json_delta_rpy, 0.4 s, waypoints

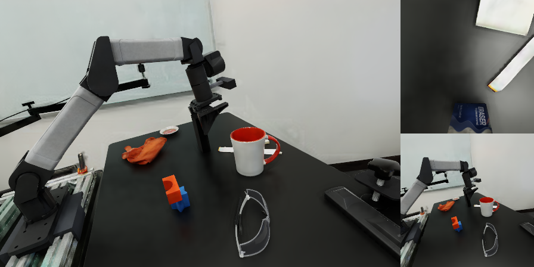R 467 94 83, 18 0 -98, -3 -100 0, 74. Camera 277 -488 335, 27 87 -41, 92 -36 -16

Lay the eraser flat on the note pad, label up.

{"arm": {"grip": 0.24}}
